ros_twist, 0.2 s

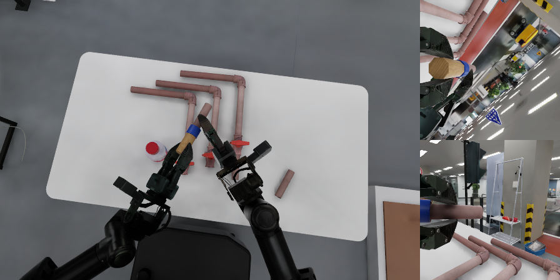R 582 16 193, 77 61 -21, -15 -15 -98, 25. L 491 50 201, 94 -34 -9, -18 -68 71, 32. Camera 358 -42 964, 20 3 -98, 14 -99 0

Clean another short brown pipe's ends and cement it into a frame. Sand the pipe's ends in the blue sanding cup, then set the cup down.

right_twist: {linear: {x: -0.001, y: 0.003, z: 0.000}, angular: {x: 0.00, y: 0.00, z: 0.00}}
right_gripper: {position: 0.000}
left_twist: {linear: {x: 0.000, y: 0.002, z: 0.003}, angular: {x: 1.12, y: -0.42, z: -0.14}}
left_gripper: {position: 0.000}
